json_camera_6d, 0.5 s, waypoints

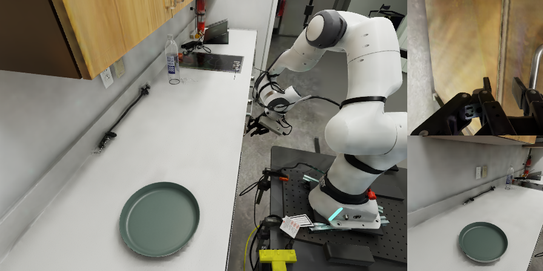R 263 -15 1249, -51 56 65, -84 -50 -22, 30. Camera 870, 0 -75 -66
{"arm": {"position": [0.263, -0.015, 1.249], "rotation": [-0.206, 0.658, -0.724, -0.838, -0.501, -0.216], "gripper": 0.030}}

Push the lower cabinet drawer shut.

{"arm": {"position": [0.251, -0.018, 1.249], "rotation": [-0.220, 0.645, -0.731, -0.831, -0.517, -0.206], "gripper": 0.030}}
